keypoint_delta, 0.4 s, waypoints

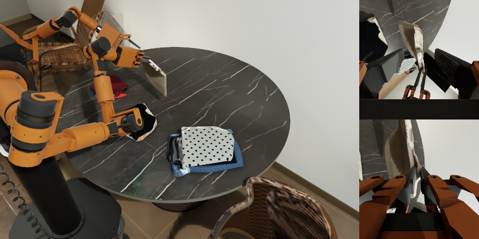R -148 720 1191, 58 49 65, 41 -86 30, 9. L -217 731 1269, 80 59 -10, 57 -69 45, 61. Camera 1053, 0 68 74, 100 0 0

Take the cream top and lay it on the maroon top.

R500500500504492503497508497 L531521494493510494504494503
